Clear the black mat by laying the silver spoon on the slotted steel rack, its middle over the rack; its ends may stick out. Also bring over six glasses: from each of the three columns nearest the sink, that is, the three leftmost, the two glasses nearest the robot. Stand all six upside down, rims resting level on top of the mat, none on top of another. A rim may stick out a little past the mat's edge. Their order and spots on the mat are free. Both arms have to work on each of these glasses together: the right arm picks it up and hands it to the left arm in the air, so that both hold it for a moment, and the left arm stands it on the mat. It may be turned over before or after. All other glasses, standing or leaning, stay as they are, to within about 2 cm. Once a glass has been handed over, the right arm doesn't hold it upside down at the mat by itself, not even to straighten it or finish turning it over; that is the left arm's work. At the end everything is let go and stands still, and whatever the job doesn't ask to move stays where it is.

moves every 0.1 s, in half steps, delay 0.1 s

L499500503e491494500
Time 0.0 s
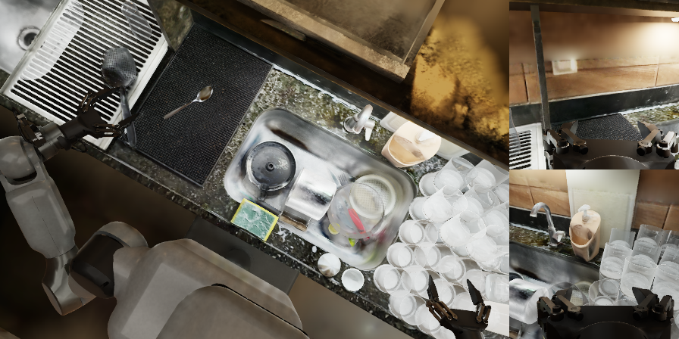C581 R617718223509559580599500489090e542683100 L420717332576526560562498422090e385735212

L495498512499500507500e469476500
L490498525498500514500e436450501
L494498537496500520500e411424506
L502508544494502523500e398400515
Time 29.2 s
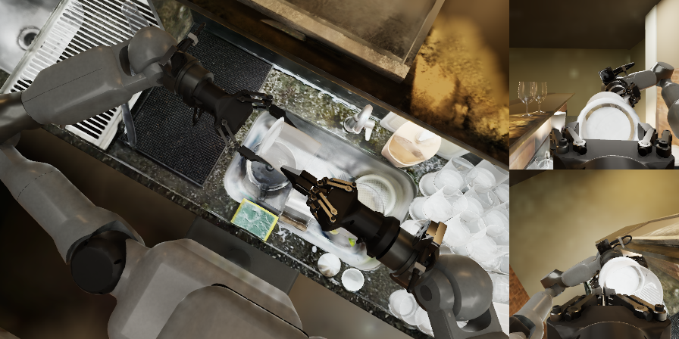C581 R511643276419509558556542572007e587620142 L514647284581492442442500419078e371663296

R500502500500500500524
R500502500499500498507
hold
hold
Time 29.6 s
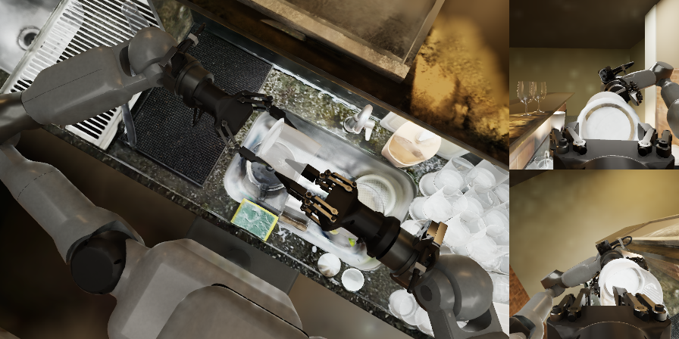C581 R511642276419509558556542572033e587620141 L513647283581492442442500419078e371663296

hold
R520480486 L479480517
R539458471 L460464531
R534462483 L471470528
R514482497 L491488509
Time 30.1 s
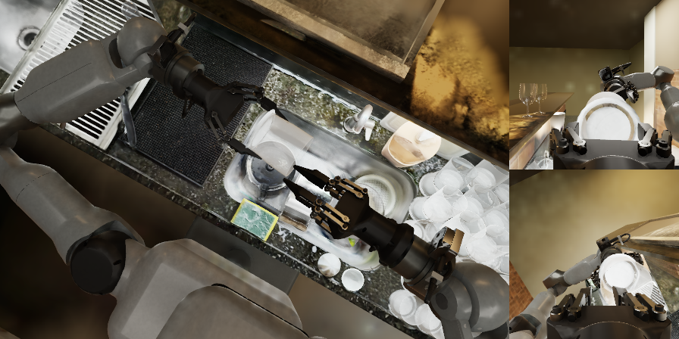C581 R515638272419510558556542571033e586622138 L509643287581492442442500419078e369663295

hold
hold
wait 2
L504508503501500502490e502498504
L512536514503498510490e505494506
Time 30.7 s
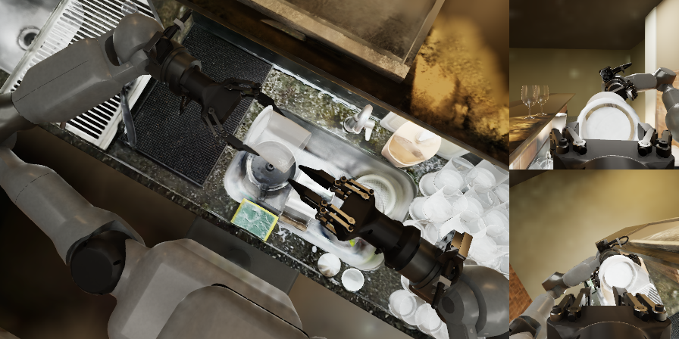C581 R516637272419509558556542572033e585622136 L508643288581492442442500419078e369662294

L520580530506494521490e510490511
L523618546510492533490e513484513
L520652562512490541490e518478518
L506680575514488551490e521474519
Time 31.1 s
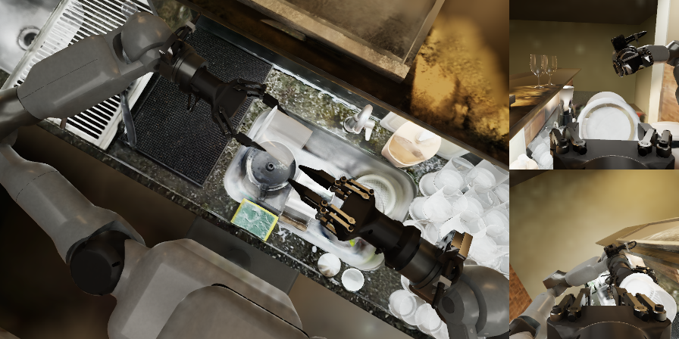C581 R516637272419509558556542572033e585622136 L512662294583510445446495416078e371660296

L484704589518486558490e522470518
L456714600522484563490e523464515
L421720611525484568490e522458513
L387710617526484570490e524456512
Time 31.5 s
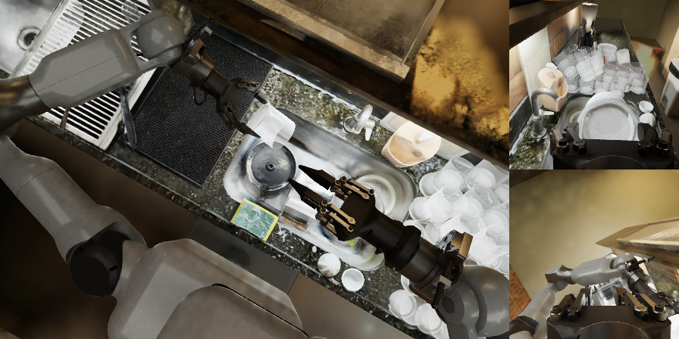C581 R516637272419509558556542572033e585622136 L506704313574553458458487410078e376654300

L354688625527484572490e522454509
L328660626529484571490e522454504
L312624621529486566490e519456502
L306590613527486563490e517458498
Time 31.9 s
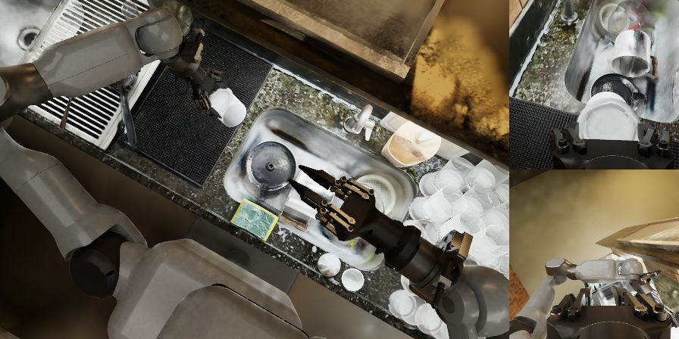C581 R516637272419509558556542572033e585622136 L470744341535592482476491403078e381644301

L318558601525488555490e515462499
L343532583522492545490e513468498
L378514561515494535490e510476497
L427504537508496521490e506486499
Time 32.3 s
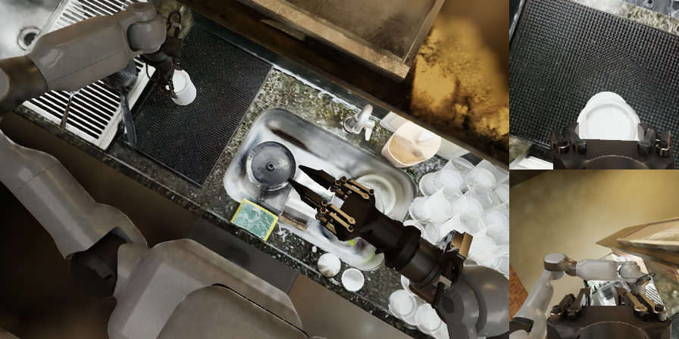C581 R516637272419509558556542572033e585622136 L440753356506600497483498401078e383638301

L470500515504498509490e504492498
L491500504
hold
hold
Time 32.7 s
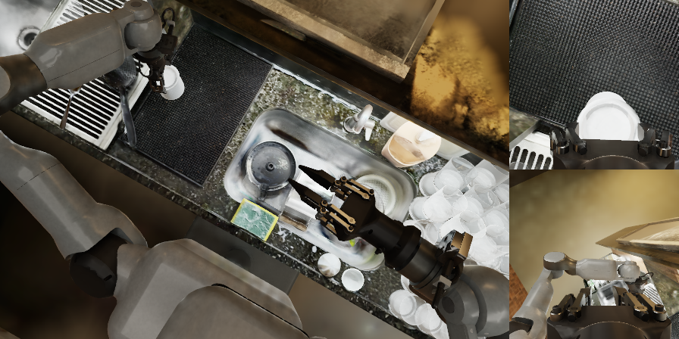C581 R516637272419509558556542572033e585622136 L434753359500600500485500401078e384637301

L496500502
L496500502
hold
R502504499e501502497
R504512500499500498500e502502499
R508526498498500492500e502502499
R513540498498500487500e503504501
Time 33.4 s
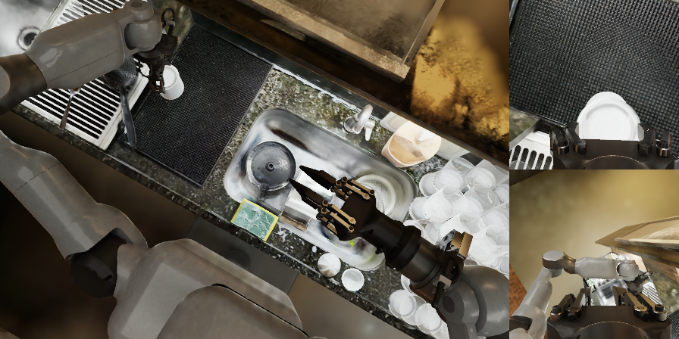C581 R517640272419512558557541571033e586623136 L434753359500600500485500401078e384636301

R520552499499500485500e505504502
R526562498497498481500e506504504
R532574497495498478500e506506504
R539586494493498477500e508506503
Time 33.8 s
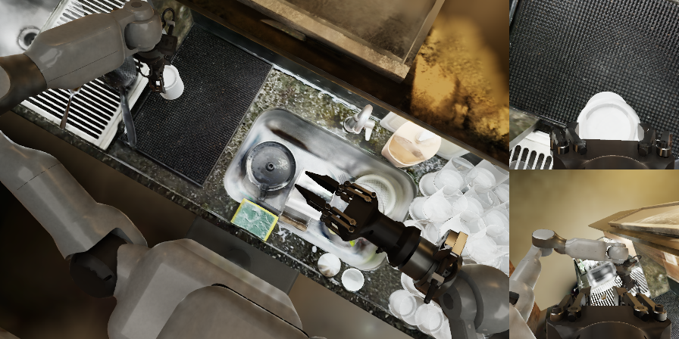C581 R521651271421522557561534571033e586624136 L434753359500600500485500401078e384636301

R544594489492498475500e508508503
R550602488490498471500e508508503
R556610483489498470500e509508504
R563614479488496468500e509508504
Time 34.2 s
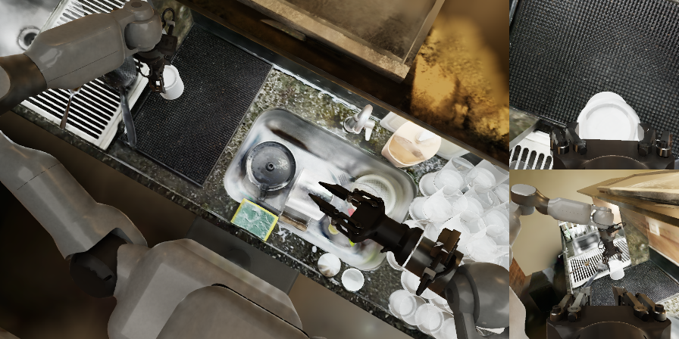C581 R532675268428545553567524571033e588625137 L434753359500600500485500401078e384636301

R569618472487494466500e510508506
R575618467486494467500e510510506
R579620461484496468500e509510504
R583618456483494466500e509510504
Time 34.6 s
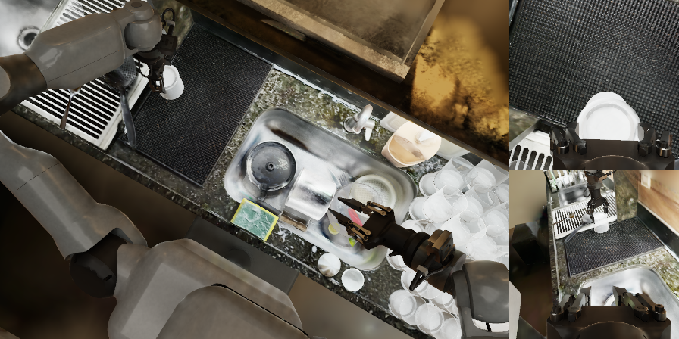C581 R546696262439564546568514572033e590627138 L434753359500600500485500401078e384636301

R587614450483492466500e510510506
R591608445481494467500e509510504
R591604441479494468500e509510504
R590596439480492470500e509510504
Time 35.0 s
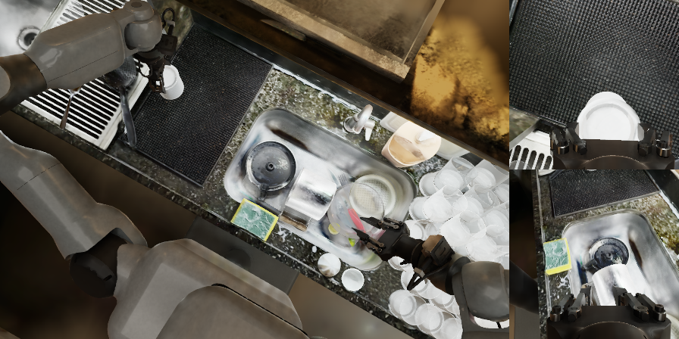C581 R568722250459586531567505574033e592629139 L434753359500600500485500401078e384636301

R588588435480492470500e509510504
R587578436481492471500e508510503
R580568437482492473500e508510503
R578560441483492475500e506508504
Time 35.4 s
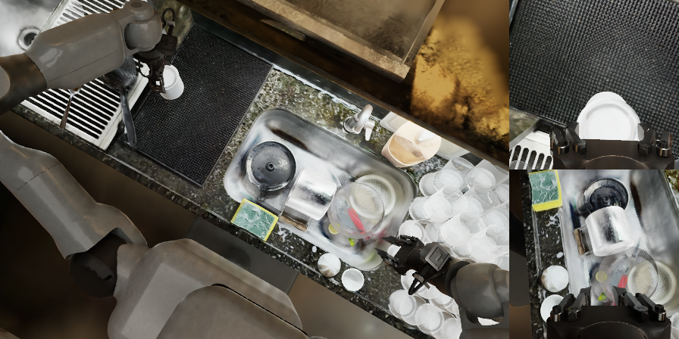C581 R584737238476595518563501578033e593631140 L434753359500600500485500401078e384636301

R571552444484492477500e506508504
R565544447485492479500e506508504
R555536454487494482500e506506504
R547528461488494486500e504506504
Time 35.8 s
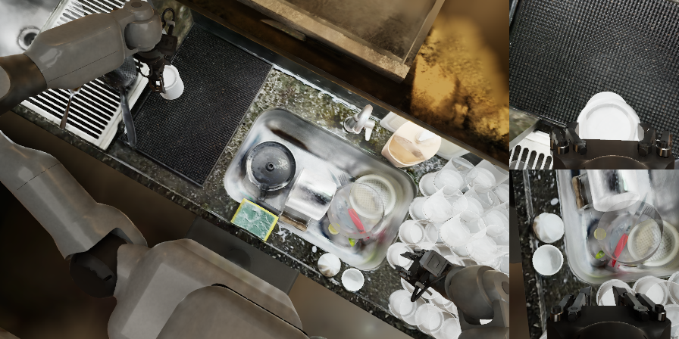C581 R600747227492599507558499581033e594632140 L434753359500600500485500401078e384636301

R538522468490496489500e504504503
R525516478494496492500e504504503
R513510487496498496500e503502501
R504504494e501500502
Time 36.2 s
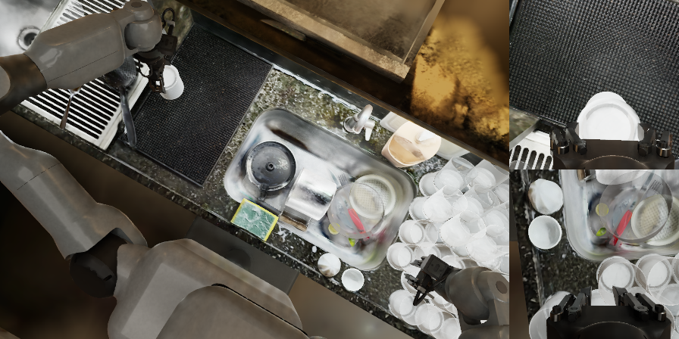C581 R607751222500600501556500583033e595633140 L434753359500600500485500401078e384636301

hold
hold
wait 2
R500510500 L500506500
R499522498 L500512500
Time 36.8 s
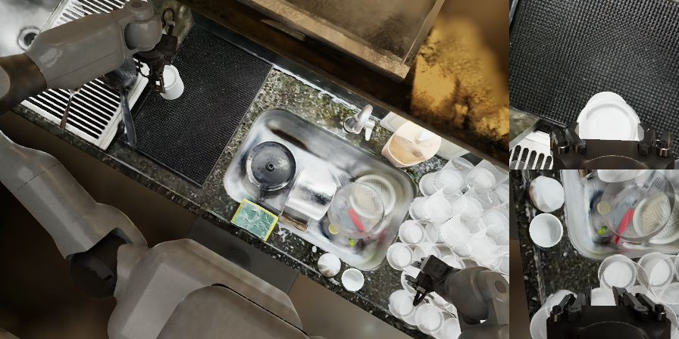C581 R607751221500600500556500583033e595633141 L434753359500600500485500401078e384636301

R498528496 L500514500
R496530496 L502514499
R498530496 L503514501e514492506
R496528497 L502514499e517488507
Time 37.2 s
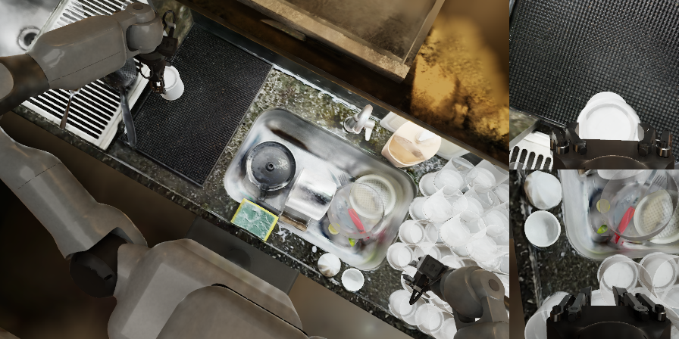C581 R607756221501600500555500583033e597635141 L434755359500600500485500401078e384637302

R497530499 L497514499498500501507
R497532499 L498516501
R496528497e508504512 L500516500
R498520496e505498511 L502512499
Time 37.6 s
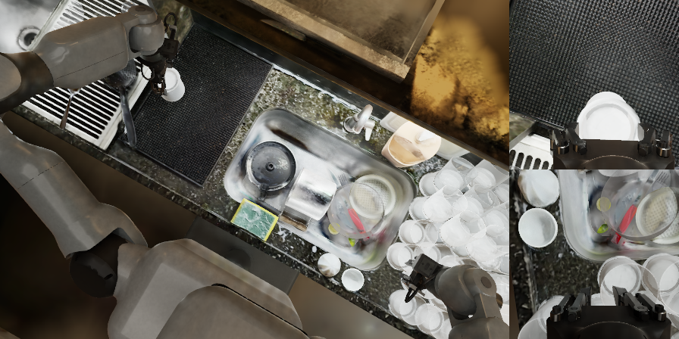C581 R607762221500600500555500583033e598638142 L433758359499600500485500401079e387636303

R499512498 L504508498
R500506500 L502506499e513488503
R499504503 L502504499e515484504
R501502502500500500467 L498502501500500500514
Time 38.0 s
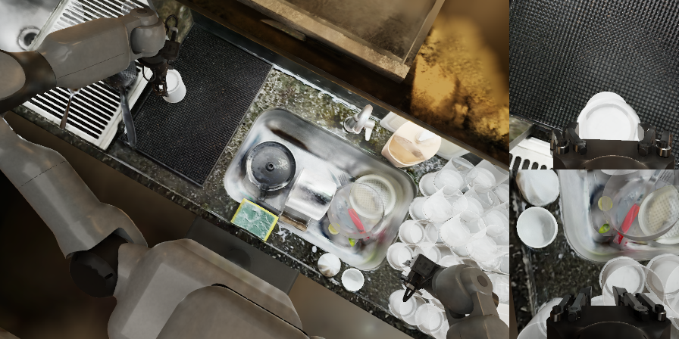C581 R607764221500600500556500583033e599638144 L434760359500600500485500401079e388636304

R501502502500500500467 L500500500500500500511
R500500500500500500478 L500500500500500500508
hold
hold
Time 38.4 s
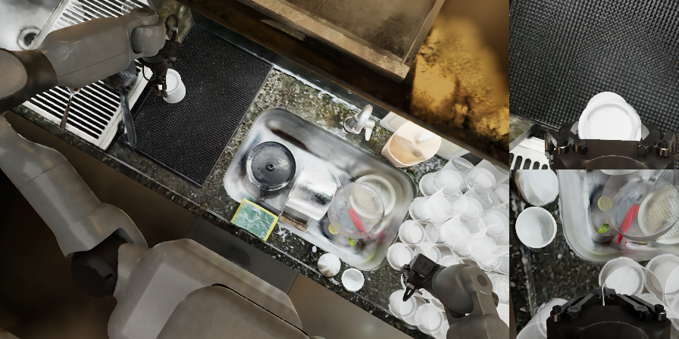C581 R607764221500600500556500583005e599638144 L434760359499600500485500401089e389634304

hold
hold
R500472500 L500486500
R500442500 L500470500
R502406508504500500497 L502450499
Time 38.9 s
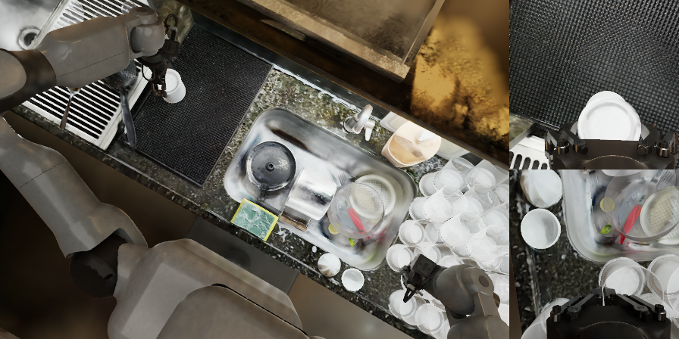C581 R606761220499600499556502583005e598636143 L434758359499600500485500401089e389634303

R501384515505500502497 L502442499
R481384525510504511497 L520438486496500491500
R462394539515508521497e464472473 L534438470488500486500e495468478
R450406543519512529497 L552442452483502479500e495474480
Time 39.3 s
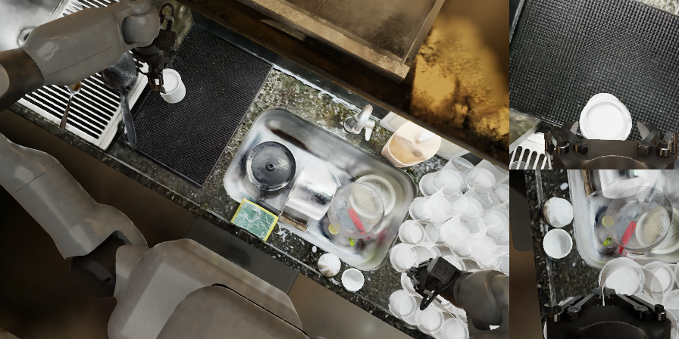C581 R600741222490599503557504582005e591628139 L436747357504600497485497401089e386630299

R451414545519512529497 L560442445482502478500
R446420545517512529497 L568444439480500474500
R444422544517510529497 L572442439479502472500
R447426542519510529497e484490490 L573438436477502471500
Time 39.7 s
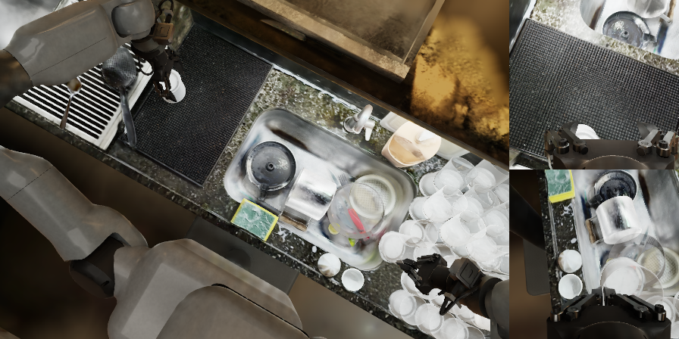C581 R588725230468593515563509577005e587627134 L449735345521596482483486402089e384627296

R452430538516510528497e483484493 L575436435477502471500
R457436530513510525497 L575436435478502471500
R454436532513508525497 L576438433478502471500
R450434534515508526497 L573438432477502471500e496500496
